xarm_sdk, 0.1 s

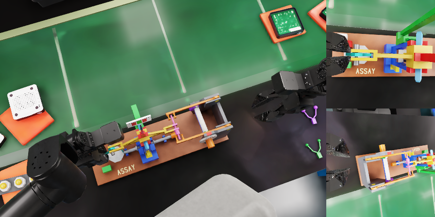R 328 -301 207, 9 49 -87, 98 -17 0, 23. L 371 149 99, 0 -26 -97, -100 -2 0, 6. Camera 153 38 1142, 28 -9 -96, -32 -95 0
right.set_servo_cartesian([327.5, -301.0, 207.1, -179.9, -29.9, 80.0])
right.set_gripper_position(214)
left.set_servo_cartesian([371.4, 149.1, 98.8, 179.8, -14.8, -88.9])
left.set_gripper_position(53)

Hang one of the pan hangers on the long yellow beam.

right.set_servo_cartesian([327.6, -300.9, 207.1, -179.9, -30.0, 80.0])
right.set_gripper_position(217)
left.set_servo_cartesian([371.5, 149.2, 98.9, 179.8, -14.7, -89.0])
left.set_gripper_position(203)
